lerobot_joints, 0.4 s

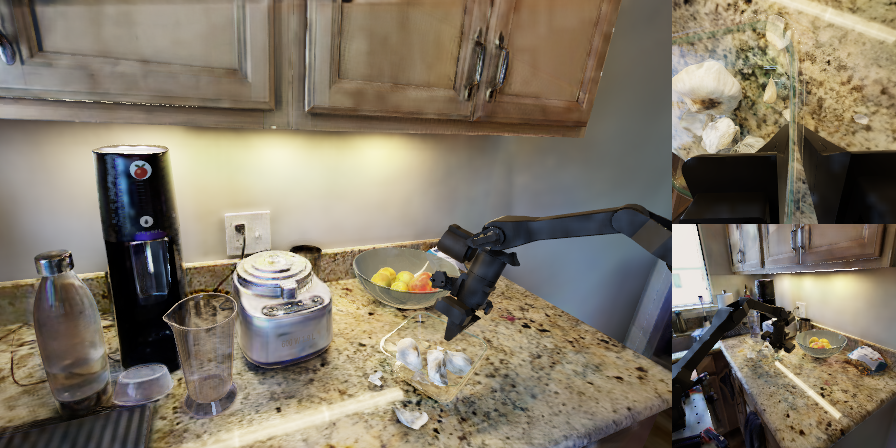R joints 21 147 124 -57 -17 -2, 477 241 74, 5 34 -94, 42 -86 -29, 4. Camera 20 698 502, 88 -36 -31, -36 -93 5
{"j1.pos": 21.2, "j2.pos": 147.4, "j3.pos": 124.3, "j4.pos": -56.5, "j5.pos": -17.4, "j6.pos": -1.8, "grip.pos": 5}

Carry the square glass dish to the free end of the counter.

{"j1.pos": 17.9, "j2.pos": 146.1, "j3.pos": 121.8, "j4.pos": -55.2, "j5.pos": -17.5, "j6.pos": -1.8, "grip.pos": 0}
